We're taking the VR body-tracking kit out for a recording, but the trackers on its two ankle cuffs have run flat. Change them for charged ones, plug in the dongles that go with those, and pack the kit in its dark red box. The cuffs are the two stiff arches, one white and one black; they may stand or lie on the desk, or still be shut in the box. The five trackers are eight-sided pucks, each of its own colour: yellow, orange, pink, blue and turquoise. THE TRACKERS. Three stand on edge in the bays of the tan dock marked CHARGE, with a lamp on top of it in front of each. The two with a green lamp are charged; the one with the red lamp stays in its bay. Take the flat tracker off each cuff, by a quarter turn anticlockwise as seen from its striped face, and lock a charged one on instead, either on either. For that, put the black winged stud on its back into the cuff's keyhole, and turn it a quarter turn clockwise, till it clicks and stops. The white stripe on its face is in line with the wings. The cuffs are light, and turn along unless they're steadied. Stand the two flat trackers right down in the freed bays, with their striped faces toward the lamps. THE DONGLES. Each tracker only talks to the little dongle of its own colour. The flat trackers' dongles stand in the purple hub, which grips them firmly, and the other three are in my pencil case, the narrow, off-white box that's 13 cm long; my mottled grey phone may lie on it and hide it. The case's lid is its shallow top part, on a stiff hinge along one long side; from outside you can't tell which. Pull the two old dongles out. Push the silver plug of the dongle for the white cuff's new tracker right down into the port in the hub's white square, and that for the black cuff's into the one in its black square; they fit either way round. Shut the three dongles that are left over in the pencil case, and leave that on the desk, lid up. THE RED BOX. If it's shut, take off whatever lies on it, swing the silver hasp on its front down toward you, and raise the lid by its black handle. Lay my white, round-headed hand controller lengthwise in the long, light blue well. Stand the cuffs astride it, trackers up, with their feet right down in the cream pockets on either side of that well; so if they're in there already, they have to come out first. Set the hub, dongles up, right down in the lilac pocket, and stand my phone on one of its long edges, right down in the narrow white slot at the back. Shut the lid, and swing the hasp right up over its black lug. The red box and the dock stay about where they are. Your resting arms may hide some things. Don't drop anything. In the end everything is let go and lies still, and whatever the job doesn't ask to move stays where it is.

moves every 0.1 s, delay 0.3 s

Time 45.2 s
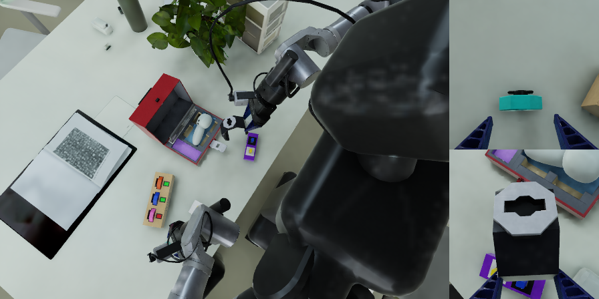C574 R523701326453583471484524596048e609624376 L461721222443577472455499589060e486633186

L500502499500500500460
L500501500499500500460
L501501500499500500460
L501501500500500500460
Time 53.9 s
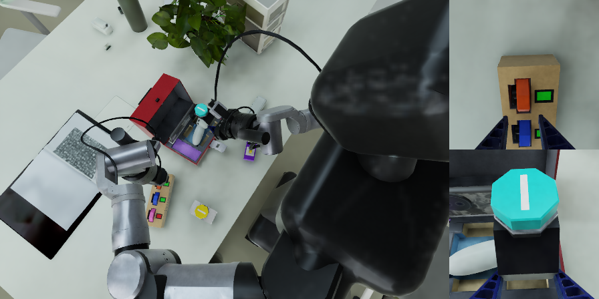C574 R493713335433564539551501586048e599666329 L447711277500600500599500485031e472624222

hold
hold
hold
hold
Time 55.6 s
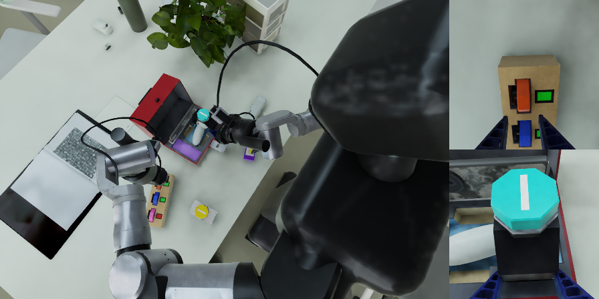C574 R494721334433563539551501586048e600666330 L447711277500600500599500485031e473625221

R499502500
R500502499
R501502499
R501502499
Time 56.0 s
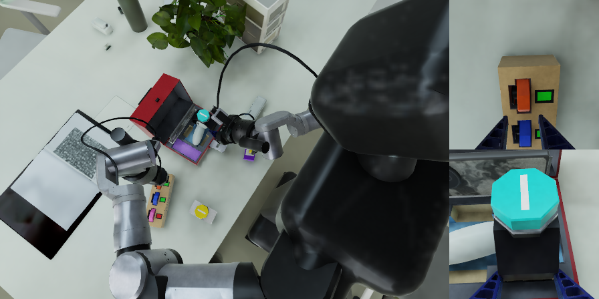C574 R494722334433563539550501586048e599666331 L447711277500600500599500485031e473625221

R501502499
R501502499
R501502499
R501502499
R501502499500500500514
R501502499500500500508
R502502499499500500505
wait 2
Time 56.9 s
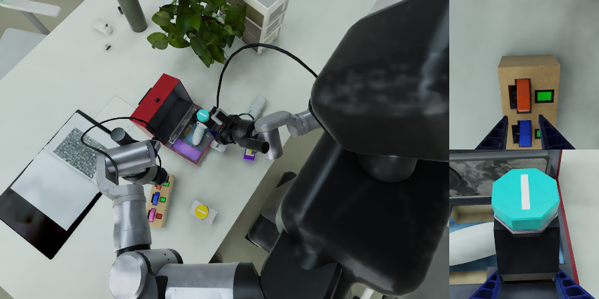C574 R494722334433563539550500586052e599666331 L447711277500600500599500485031e473625221

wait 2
R505494497 L500509499
R511489493 L500518499
R513489491 L501520498
R512490492 L500517499
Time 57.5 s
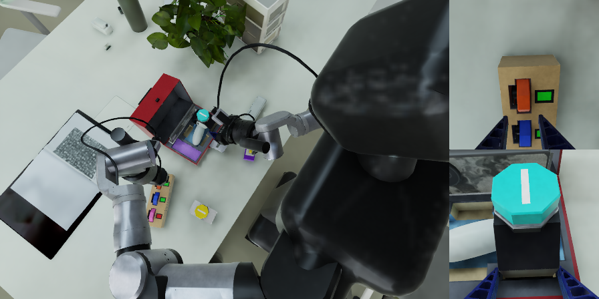C574 R495722333433563539551501586055e601666331 L447712277500600500599500485031e473626222

R506495496 L500510500500500499470
R502499498 L500503500500500499470
L500500501500500500484
L500500501500500500488
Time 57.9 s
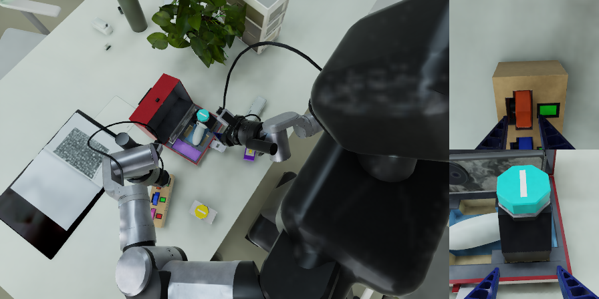C574 R499718331432563539551502586055e604666330 L448719276500600500599500485017e474629223

L500500501500500500488
L500500501500500500488
hold
L500492500
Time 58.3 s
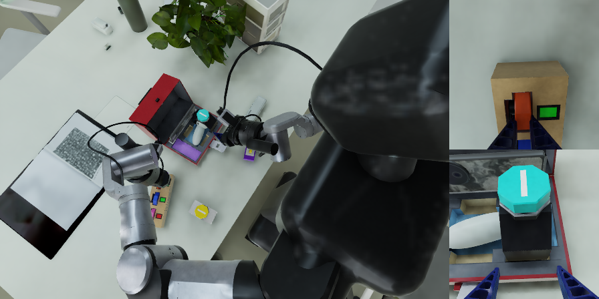C574 R499718331432563539551502586055e604665330 L447719276501600500599499485014e474629223

L500484500
L500476500
L500474499500499501490
L504472484500494501490
L509471469501489500490
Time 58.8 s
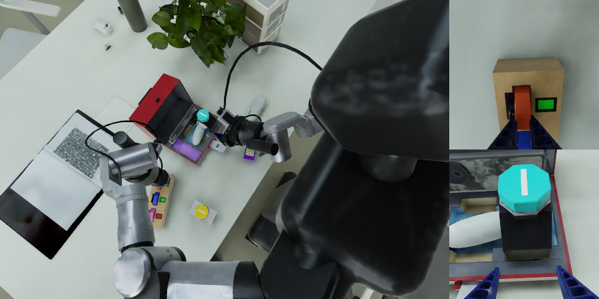C574 R499718331432563538550501586055e604665330 L448715276501600499599499485014e473627221

L514480453500485500490
L518489446500482500490
L520499443500481499490
L519506444500482500490
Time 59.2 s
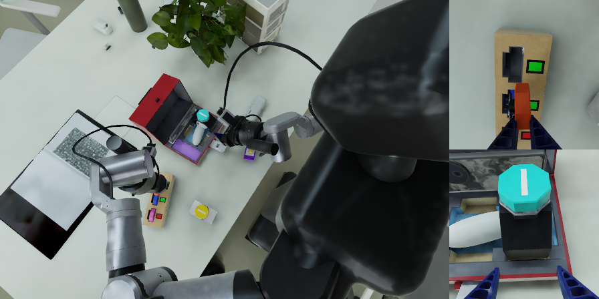C574 R499718331432563538550501586055e604665330 L450703264500600500600500502014e473620207

L518516445500482500490e521492453
L518523446500483499490e522493459
L515529455500485499490
L511531464499488500490
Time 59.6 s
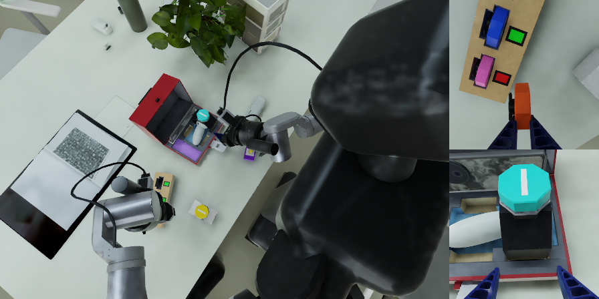C574 R499718331432563538550501586055e604665330 L458705241500600500595500530014e478615187

L508525480499494500490
L503519491
L500509500
L500503499
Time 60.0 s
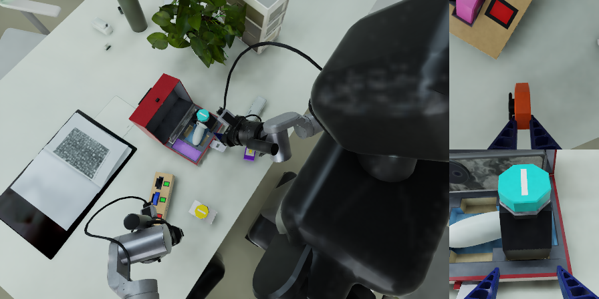C574 R499718331432563538550501586055e604665330 L463716227500600500589500545014e484614178

hold
hold
L499502499
L500504499
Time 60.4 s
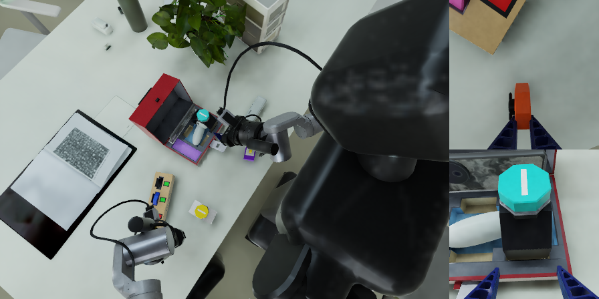C574 R499718331432563538550501586055e604665330 L463719226500600500589500546014e485616177

L501505499
L501505499
L500503499
hold
hold
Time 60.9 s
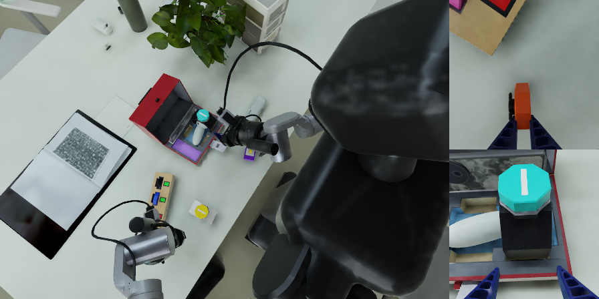C574 R499718331432563538550501586055e604665330 L463721226500600500589500546014e485617177

hold
L500500500501500500518
L500500500501500500518
L499499499500499500513
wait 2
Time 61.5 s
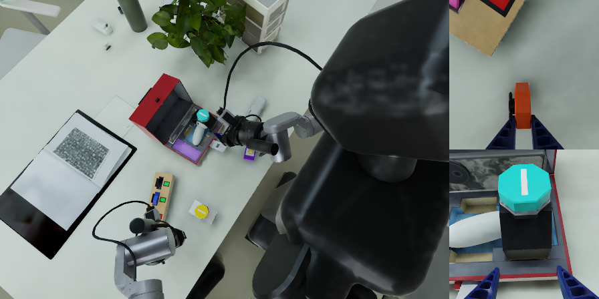C574 R499718331432563538550501586055e604665330 L463721226500600500589500546023e485617177

hold
L500489501
L500479501
L507466513492502497535
L515458522484504494535
L520460540480506492521
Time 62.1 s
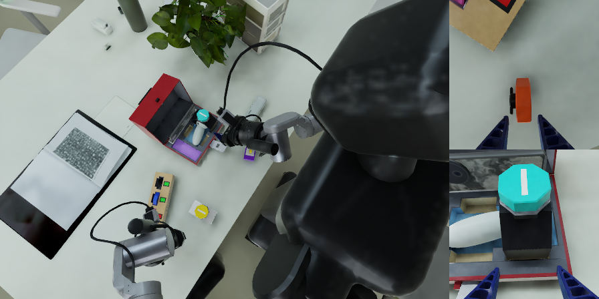C574 R499718331432563538550501586055e604665330 L464718226500600500588500547030e484616179

L525467543474506490500
L526477548472507489500
L526485546471506489500
L520499539472505491500
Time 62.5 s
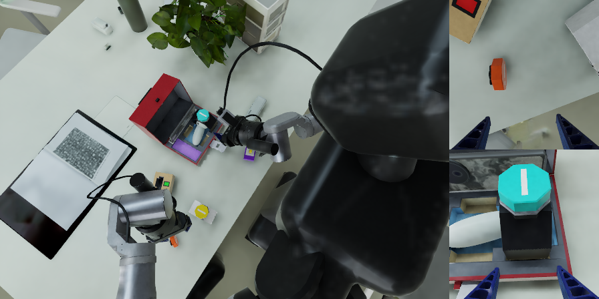C574 R499718331432563538550501586055e604665330 L471703235511596473591501542064e477620197

L514510534475505494500
L508512522482502497500
L502510515488501499500e545512557
L498505505495499501500
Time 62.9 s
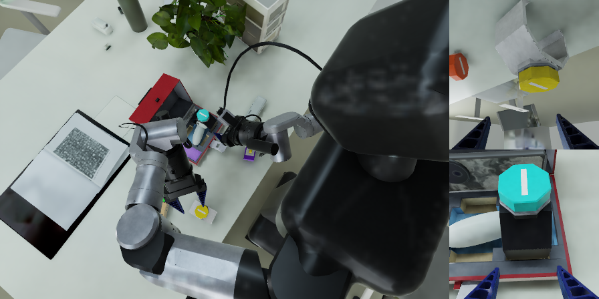C574 R499718331432563538550501586055e604665330 L484700254523575438595498533064e476622241

L495501500499499503500e504501504
L498500499
L501500501
L501500500
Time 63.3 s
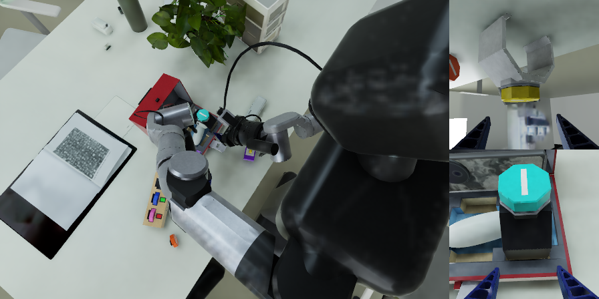C574 R499718331432563538550501586055e604665330 L485703259524565428595500532064e489625263

hold
hold
hold
hold
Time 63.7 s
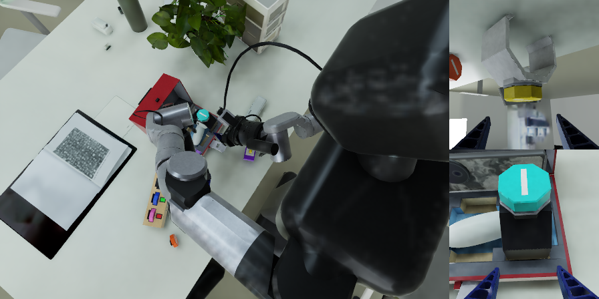C574 R499718331432563538550501586055e604665330 L485703259524565428595499531064e488625263

L501504494
L503508489
L504512486
L505513486
L504511488
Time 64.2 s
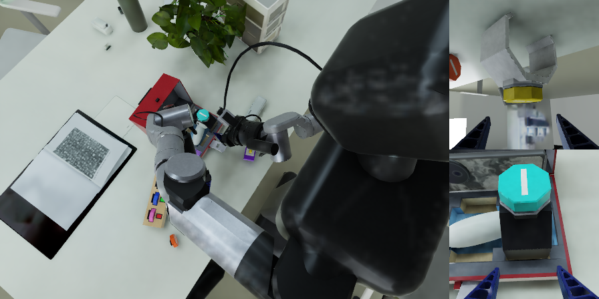C574 R499718331432563538550501586055e604665330 L486704258524564428595500532064e488625262

L503509491
L501505495500500501460
L500502498500500501460
L499500500500500500460
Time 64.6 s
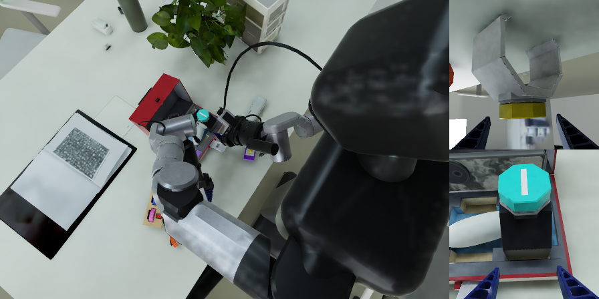C574 R499718331432563538550501586055e604665330 L488709252524564428595499531064e485626258

L499500500500500500460
L500500500500500500460
L500500500500500500460
hold
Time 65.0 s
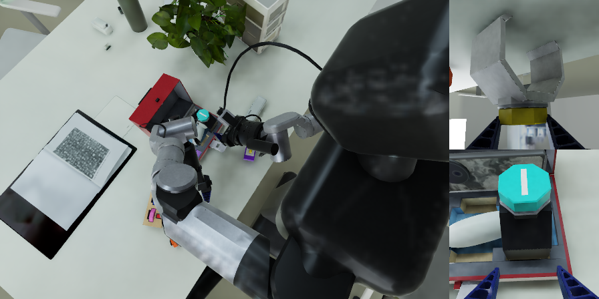C574 R499718331432563538550501586055e604665330 L488709252524564427595500532044e484626257

hold
R498492497504492499509 L500490501501499500490
R497483494508484499509 L500481502501497500490
R494470489512472500505 L500481514507485499490
R493463484516462499500 L502486524512473498490
R491462484518459499500 L499489529514468499490
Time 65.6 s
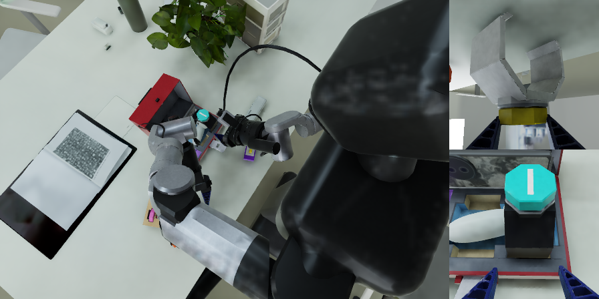C574 R499716330431563536543497590060e605664334 L488707252525565428594500533044e482625255

R491465483517458499500 L500490531515467499490
R492469484517459499500 L501489530515466499490e480482461
R492471485518459499500 L501488530515466498490e483484454
R492474485518459499500 L499489528515467499490
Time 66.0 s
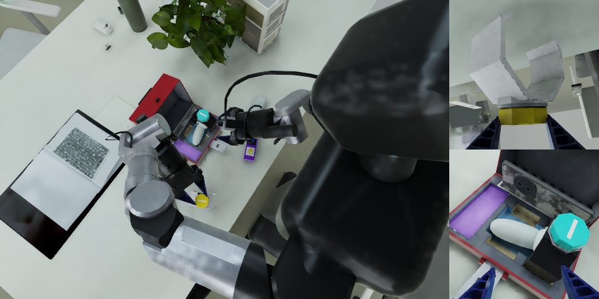C574 R497702323420560503482472594063e602650357 L488701263552576460570489570044e474617243

R491476487518459499500e467442531 L502489529515467498490
R491485487517462499500e465448520 L503488529515468498490
R489491489516465500500 L502488529515467498490
R488502492510479500500 L502488527515469498490
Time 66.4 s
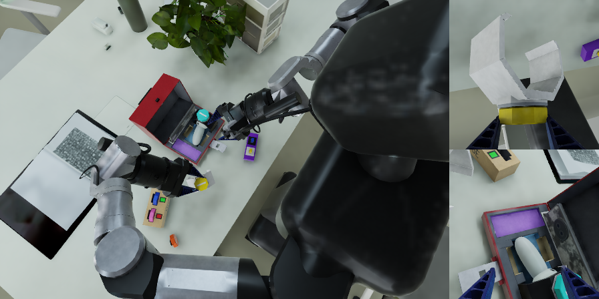C574 R496693315431566471431453556063e591629374 L487696277561579508527470591044e470612222

R485508496504493501500 L503488526514470498490
R493507494 L504490519511477498490
R497501498 L505493512507485498490e508504477
R498499499 L503496507503493499490
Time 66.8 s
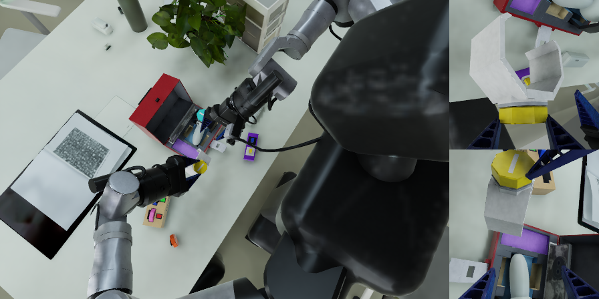C574 R492692311442571460419447524063e580615378 L486692288549573548487452587044e470610204

L502498502
hold
hold
hold
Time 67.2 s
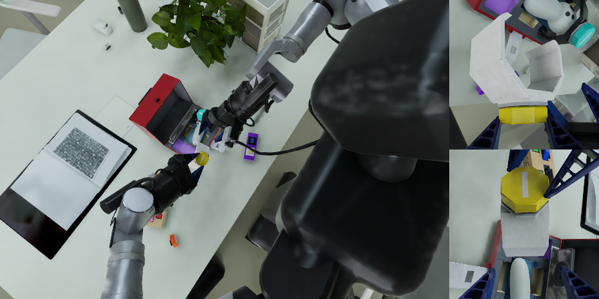C574 R491693310443571460418447523063e578617377 L487690292540567562471445578044e473610195

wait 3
R495508496499500499500
R490516492498500498500
R488518491
R487517492
R493511495500500499460
R500505499500501499460
